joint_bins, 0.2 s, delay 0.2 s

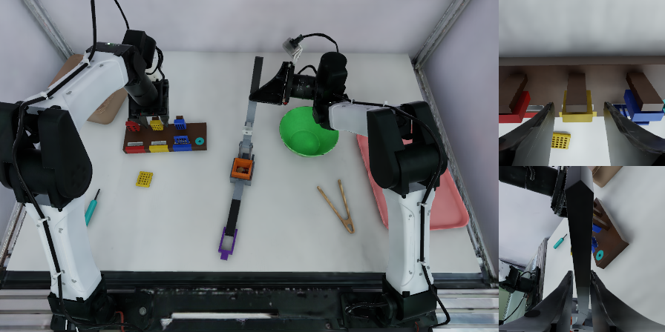R joints 13 137 90 47 -66 53, 489 -22 139, 18 98 -1, 60 -12 -79, 12. L joints -9 127 107 -55 -3 -12, 456 241 68, 26 1 -96, 6 -100 1, 48. Camera 1 4 715, 44 -2 -90, 0 -100 2

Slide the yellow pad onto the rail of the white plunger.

128 128 128 128 128 128 0 128 128 128 128 128 128 138
